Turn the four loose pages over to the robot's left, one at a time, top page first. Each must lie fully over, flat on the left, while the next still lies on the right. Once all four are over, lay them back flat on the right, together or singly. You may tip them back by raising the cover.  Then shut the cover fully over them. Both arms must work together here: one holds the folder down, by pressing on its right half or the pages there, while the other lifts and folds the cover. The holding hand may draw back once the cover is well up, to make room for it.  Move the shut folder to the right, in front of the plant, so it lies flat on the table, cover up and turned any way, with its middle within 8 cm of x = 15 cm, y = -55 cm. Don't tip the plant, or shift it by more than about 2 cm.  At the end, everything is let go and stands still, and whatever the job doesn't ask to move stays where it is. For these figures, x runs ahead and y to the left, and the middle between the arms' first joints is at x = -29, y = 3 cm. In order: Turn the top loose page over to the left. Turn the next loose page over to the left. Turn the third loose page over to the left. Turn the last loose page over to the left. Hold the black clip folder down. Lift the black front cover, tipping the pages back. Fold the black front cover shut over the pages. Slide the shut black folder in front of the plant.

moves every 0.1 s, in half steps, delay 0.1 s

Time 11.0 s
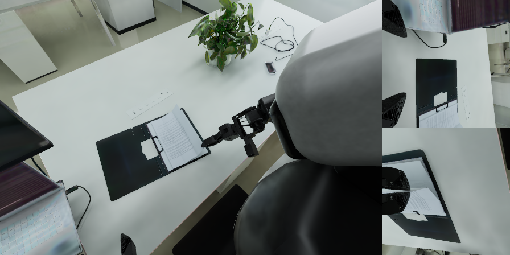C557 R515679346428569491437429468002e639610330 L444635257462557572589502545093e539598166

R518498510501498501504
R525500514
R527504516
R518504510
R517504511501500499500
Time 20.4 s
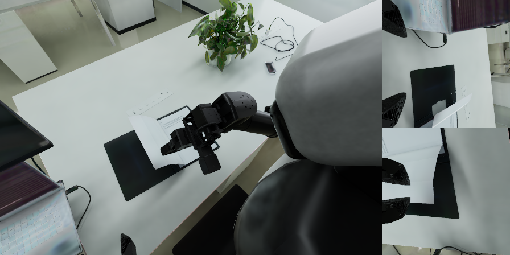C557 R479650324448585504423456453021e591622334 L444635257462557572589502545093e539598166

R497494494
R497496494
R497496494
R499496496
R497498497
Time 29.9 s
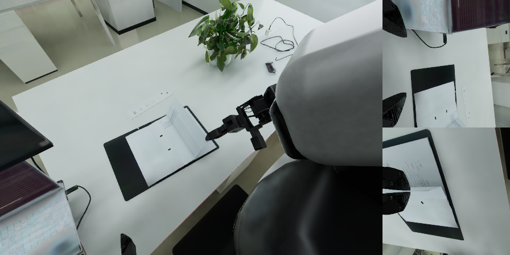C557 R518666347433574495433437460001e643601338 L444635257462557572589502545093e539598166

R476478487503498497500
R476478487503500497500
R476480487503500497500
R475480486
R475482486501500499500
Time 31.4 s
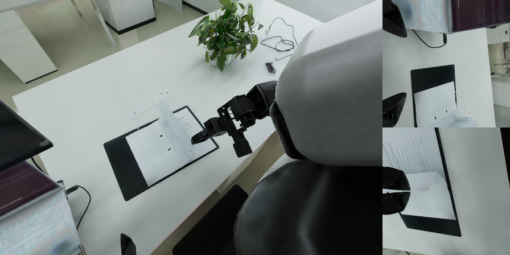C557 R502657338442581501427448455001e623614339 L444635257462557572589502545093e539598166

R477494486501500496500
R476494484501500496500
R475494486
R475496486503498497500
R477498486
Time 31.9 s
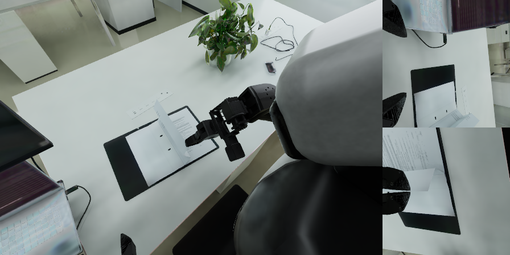C557 R497656335445584502425452454001e615618338 L444635257462557572589502545093e539598166

R473496484503500497500
R476498484
R473498484500500497500
R477500486500500497514
R476500484501498499507
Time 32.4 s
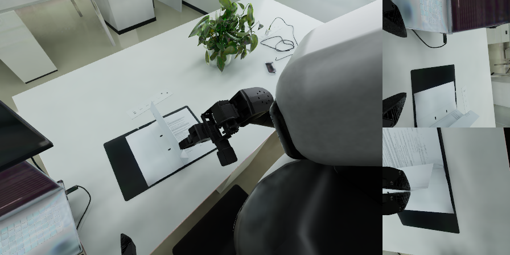C557 R491656331447585503424454454004e607620337 L444635257462557572589502545093e539598166

R477498486500498500510
R476498487500500500505
R476498487500500500511
R477496486500500500509
R486498494500500500506
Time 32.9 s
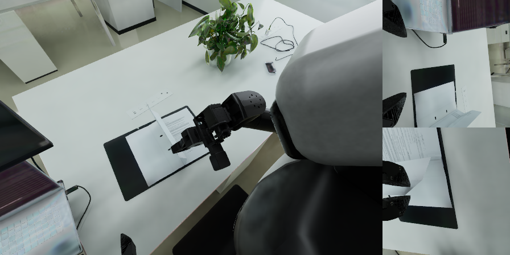C557 R486655328447585503424455453019e601622335 L444635257462557572589502545093e539598166

R486496494
R484496493
R483494489
R486496491
R487494493
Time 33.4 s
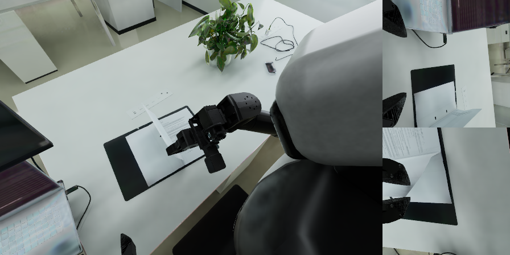C557 R482655326447585503424455453021e597622334 L444635257462557572589502545093e539598166

R489494494
R489494494
R487490496
R486484494e483492514
R486478494e483490517
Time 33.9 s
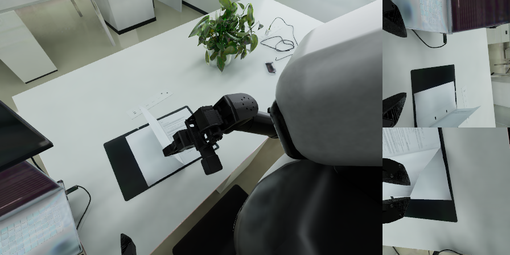C557 R480652324447585503424454454021e593622334 L444635257462557572589502545093e539598166

R489476494
R493482496
R496490496
hold
hold
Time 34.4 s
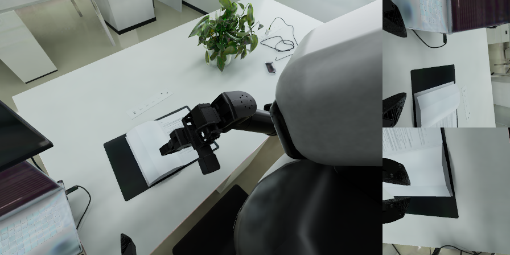C557 R478650324448585504424455453021e591621336 L444635257462557572589502545093e539598166

hold
hold
hold
hold
hold
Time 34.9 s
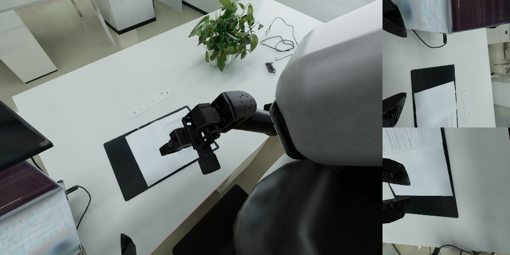C557 R478649324447585503424455453021e591621336 L444635257462557572589502545093e539598166

hold
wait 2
R501504501e503500500
R503512506499502501500e511502497
R507528513494502503500e524504499
R514544523492504503500e538504499
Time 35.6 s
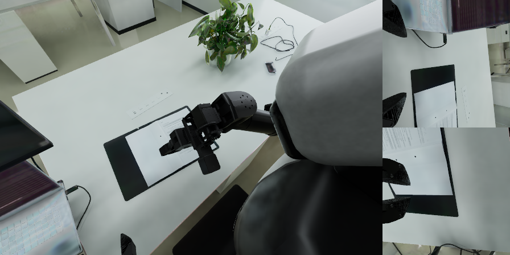C557 R478650324446584502425453454021e593621336 L444635257462557572589502545093e539598166

R521558530489506503500e548504497
R530568533487506504500e559502494
R540576537486508506500e568500495
R549580541486508506500e574496495
R559582543486508506500e578492493
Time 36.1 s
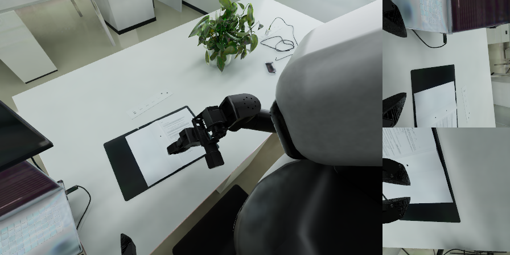C557 R484666331440580495427442464021e608621335 L444635257462557572589502545093e539598166

R569582547484510507500e581486493
R580580547486510508500e583480493
R590574548487508507500e582474495
R596566545487508507500e578470496
R599556545489508508500e575464496
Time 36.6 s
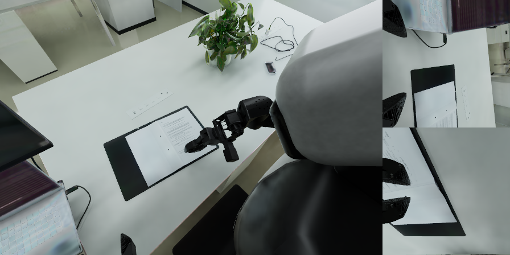C557 R502682342431572489432431477021e626616334 L444635257462557572589502545093e539598166

R603548541489508508500e571460497
R603538541491508508500e565458497
R599526537491506508500e558458499
R593516534491504508500e549458502
R586508533494504508500e544458504
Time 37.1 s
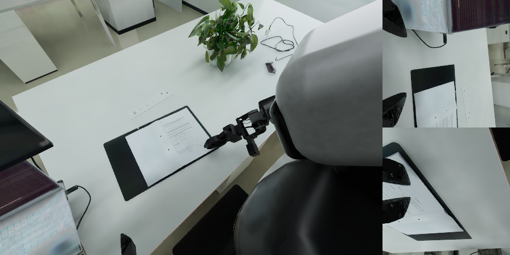C557 R524688351423563487439422486021e641606334 L444635257462557572589502545093e539598166

R576504528496504507500e537460506
R566502521496502504500e530466504
R552498519496502504500e521472504
R538496516e517480503
R525500509e510486501
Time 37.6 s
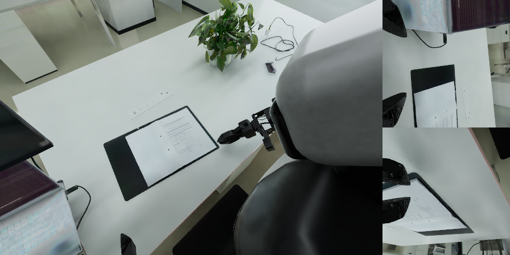C557 R537687356419557486444418490021e648599335 L444635257462557572589502545093e539598166

R513500504e506494500
R507502501
R506502500
R504502499
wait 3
R497510500
R492520497
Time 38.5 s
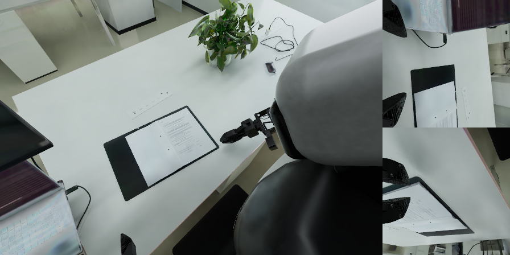C557 R539687357419558487443418490021e648598335 L444635257462557572589502545093e539598166

R486522497
R486518497
R487514499
R486514497
R486510497
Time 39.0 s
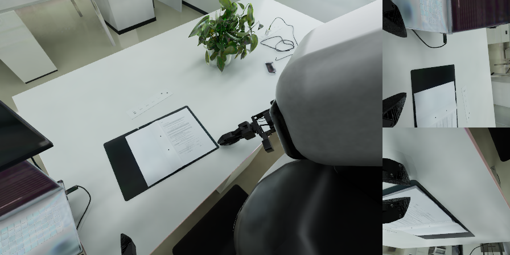C557 R536692356419558487443418490021e646602334 L444635257462557572589502545093e539598166

R486508497
R486506497
R486504497
R484500499
R484500499
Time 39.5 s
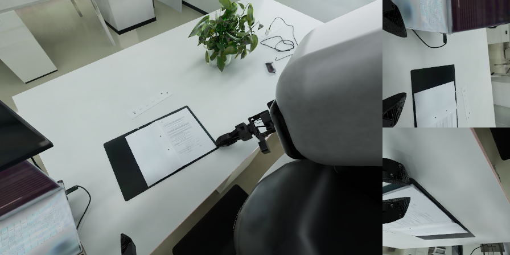C557 R533693355419558487443418490021e644604334 L444635257462557572589502545093e539598166

R487500499
R490500499
R494494500
R496490499
R492486497
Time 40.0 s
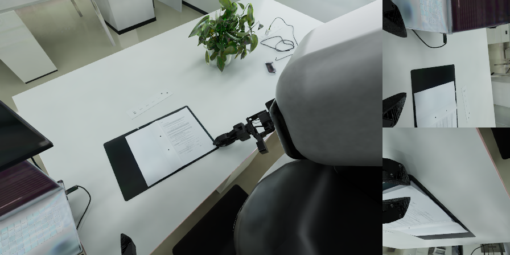C557 R531692355419558486443418490021e643605334 L444635257462557572589502545093e539598166

R487488499
R486484497506498500500
R486480497510496499500
R489476494511492497495
R490476496513492496495
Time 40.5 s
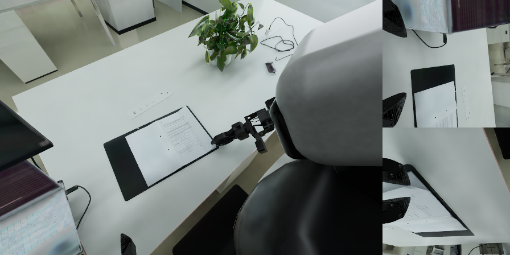C557 R528689354420559487443419486020e644604334 L444635257462557572589502545093e539598166

R490476496514492494495
R492476494514492494495
R493474496516492496495
R494474494516492496495
R496474493514492494495
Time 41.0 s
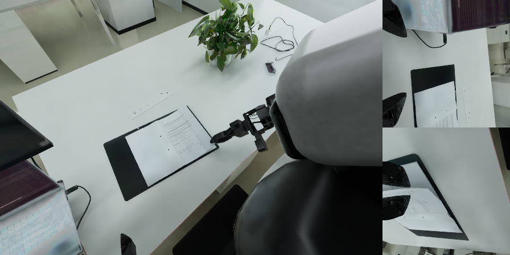C557 R526682353425565490440426470012e645601335 L444635257462557572589502545093e539598166

R496474496514492494495
R496484499508494497495
R499494499503498500495
R500500500500500500495
hold
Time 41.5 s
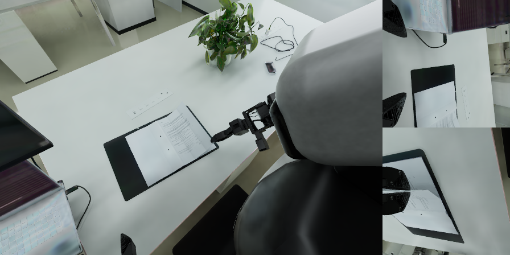C557 R526679352427567491440429464001e646599336 L444635257462557572589502545093e539598166

hold
hold
R494490497501500499500
R489480494503500497508
R484474493
R484474493501498499500
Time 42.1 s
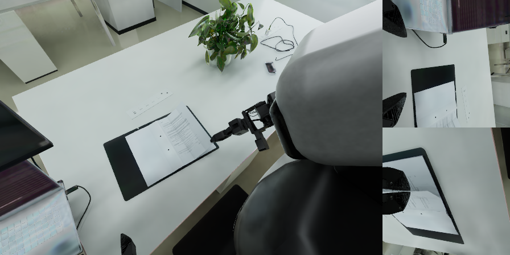C557 R525677351428569492438430463001e646599337 L444635257462557572589502545093e539598166

R486476494
R484474493503500497500
R484476493
R483474491503500497500
R484476493
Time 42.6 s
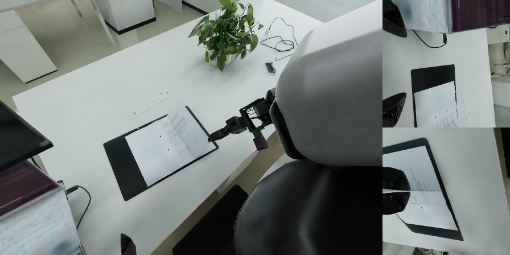C557 R522671350430571493436433462001e645600337 L444635257462557572589502545093e539598166

R482476490503500497500
R482478490
R479478490501500499500
R482480490503500497500
R479480490503500497500
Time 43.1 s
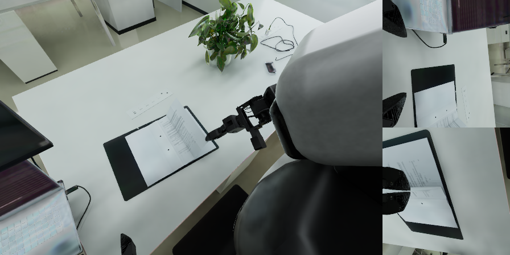C557 R518667347433574494434437460001e643602338 L444635257462557572589502545093e539598166

R477480489503500497500
R477480489503500497500
R477480489503500497500
R476482487503500497500
R476482487503500497500
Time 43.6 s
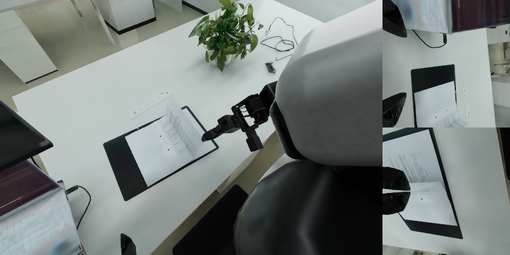C557 R514663345436577496431440459001e638605339 L444635257462557572589502545093e539598166

R476482487503500497500
R476484487503500497500
R475486486503500497500
R475486486503500497500
R476486487503498497500
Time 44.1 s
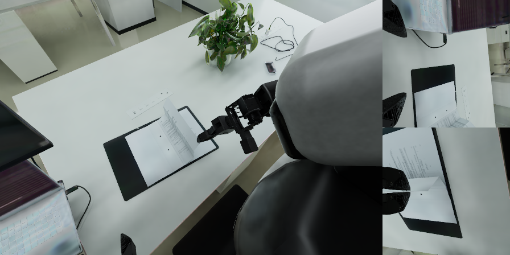C557 R508660342439579499429444457001e632610339 L444635257462557572589502545093e539598166

R476488487
R476490487503500497500
R476492487
R475490486501500496500
R476492487
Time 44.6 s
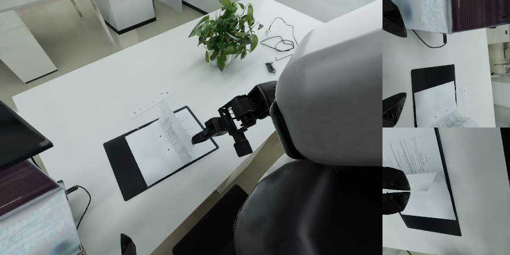C557 R503658339442581500427448456001e624614338 L444635257462557572589502545093e539598166

R475492486503500497500
R476494487
R475494486503500497500
R476498487503500494500
R475498486
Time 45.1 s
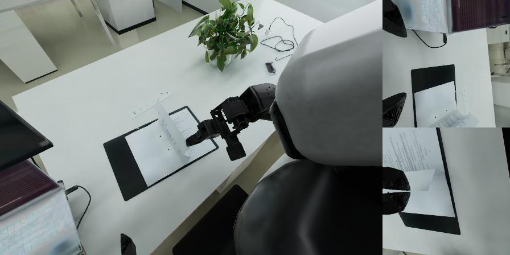C557 R498656335445583502425451455001e616617338 L444635257462557572589502545093e539598166

R475496486503500497500
R476498487
R475498486501500496500
R476500487
R475500486501500499514
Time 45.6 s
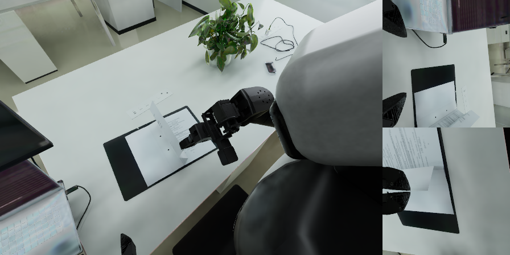C557 R492655332447585503424454454001e608620337 L444635257462557572589502545093e539598166

R479502487501500499507
R479500487501500499510
R476498487500500500506
R476498487500500500512
R477498489500500500509
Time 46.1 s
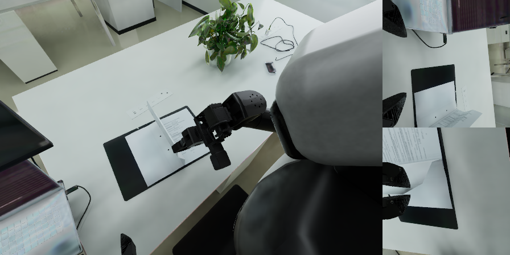C557 R486655328447585503424455454015e601622335 L444635257462557572589502545093e539598166

R484498493500500500506
R487498496
R486498494
R484496493
R486496491
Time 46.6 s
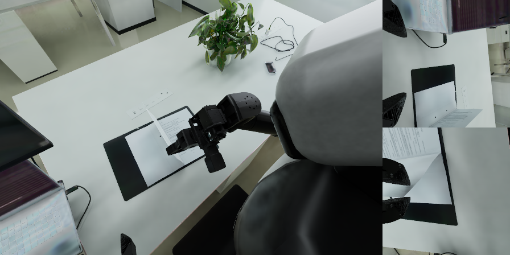C557 R482655326447585503424454453021e597622334 L444635257462557572589502545093e539598166

R486496494
R489496494
R490494496
R493496499e493492513
R492492497e490492516
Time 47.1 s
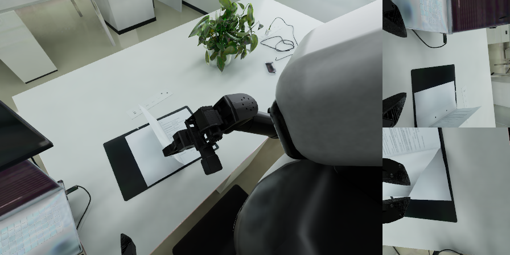C557 R480653324447585503424454454021e593622334 L444635257462557572589502545093e539598166

R490488496
R487480493
R487476493
R493484496
R497494497e496494510
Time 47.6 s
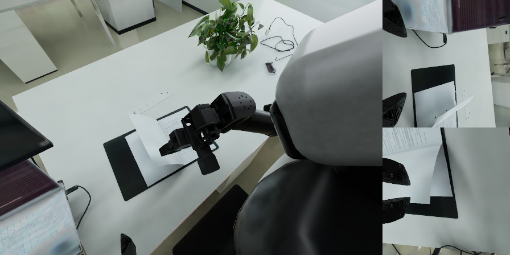C557 R478649324447585503424455454021e591621336 L444635257462557572589502545093e539598166

Re500494511
hold
hold
hold
hold
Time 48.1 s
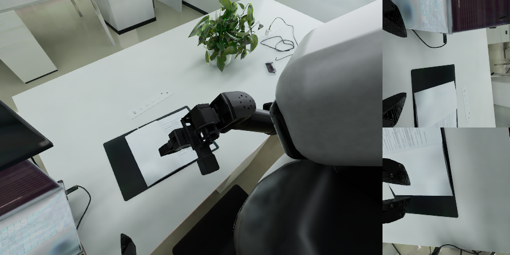C557 R478649323447585503424455454021e590620337 L444635257462557572589502545093e539598166

hold
hold
hold
hold
hold
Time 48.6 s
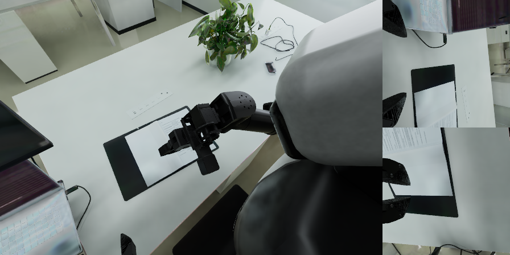C557 R477649323447585503424455454021e591621337 L444635257462557572589502545093e539598166

R500502503e501500499
R501512507497502500500e510502499
R507528513494502503500e524502499
R514546520492504503500e538504499
R521560527489506503500e548504497
R527568530487506504500e555502496
R538576535486506506500e565500495
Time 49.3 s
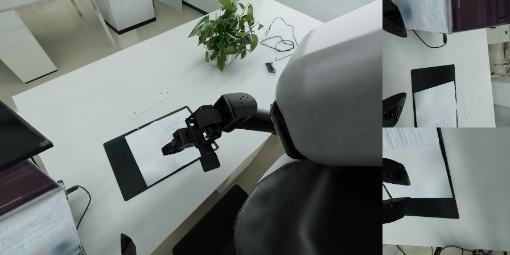C557 R480659328443582498426447459021e600621336 L444635257462557572589502545093e539598166

R547582538486508506500e571496495
R558584544486508506500e575490496
R568584543484508507500e579486495
R579582545484510507500e581480493
R588576543486510508500e579476495
